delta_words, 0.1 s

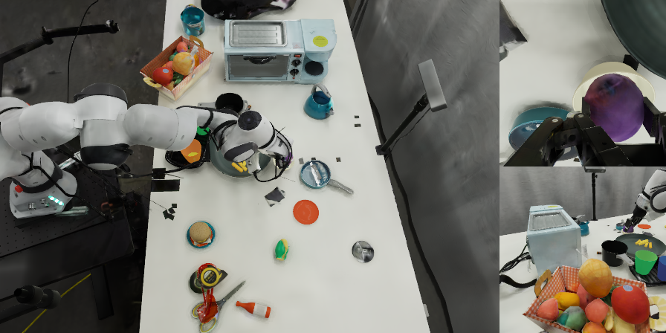R 135 1159 630, 39 91 12, -29 0 96, 52. Camera 1207, 1 89 46, 100 -1 0

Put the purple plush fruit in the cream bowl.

R up 3 near 1 tipaway 0 close 38
